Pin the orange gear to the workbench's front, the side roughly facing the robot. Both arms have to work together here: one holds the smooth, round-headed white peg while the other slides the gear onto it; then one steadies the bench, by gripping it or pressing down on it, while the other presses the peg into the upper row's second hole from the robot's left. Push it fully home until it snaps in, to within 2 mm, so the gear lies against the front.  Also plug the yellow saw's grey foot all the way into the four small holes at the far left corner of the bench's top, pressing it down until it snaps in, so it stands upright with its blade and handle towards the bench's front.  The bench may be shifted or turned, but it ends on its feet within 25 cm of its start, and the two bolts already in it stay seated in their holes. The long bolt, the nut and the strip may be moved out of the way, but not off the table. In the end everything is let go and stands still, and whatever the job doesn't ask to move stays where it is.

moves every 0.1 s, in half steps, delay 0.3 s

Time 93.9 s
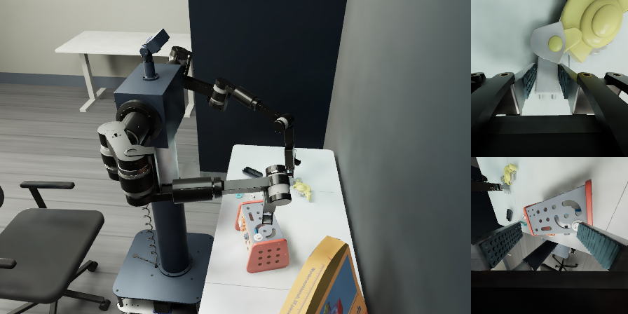C534 R528734501499587550493550413083 L572796625512599491478493403034

L504410502
L501410502
L501448502
L501488502
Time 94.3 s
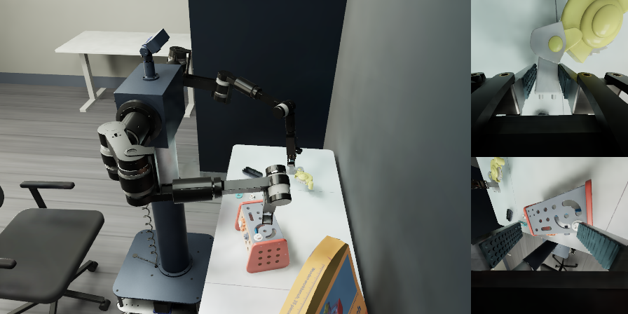C534 R528734501499587550493550413083 L572778625512599491477493403034

hold
hold
hold
hold
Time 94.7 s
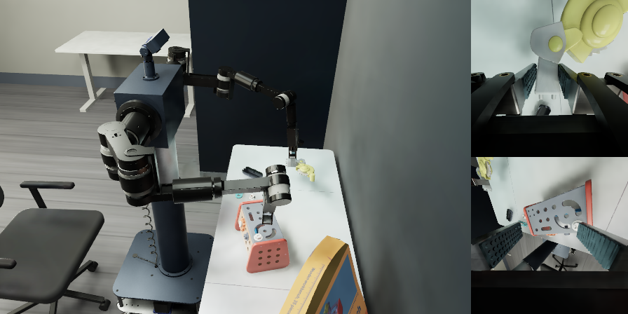C534 R528734501499587550493550413083 L573768625512599491477494403034

L503502498
L512508489498500494490
L521514478494500487490
L528518468488500484490
L532518455485500479490
L530514442480500475490
L522508428474502474490
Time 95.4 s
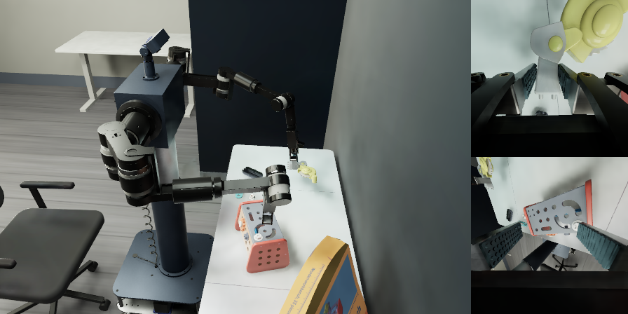C534 R528734501499587550493550413083 L576771621518597487477491403034

L510496417470504475490
L496484407467506477490
L479470402463508479490
L463458399460510482490
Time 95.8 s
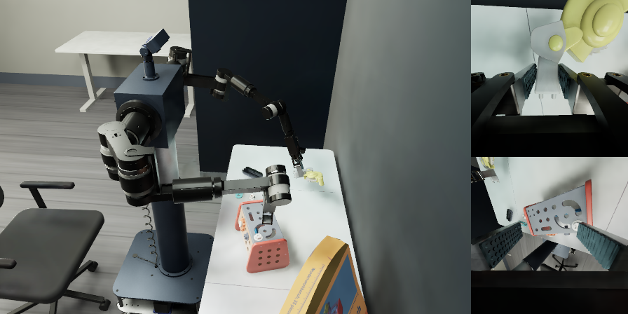C534 R528734501499587550493550413083 L581772607535589471474479406034

L447446401460512485490
L434440407462512488490
L428436416463512492490
L428438433467512494490
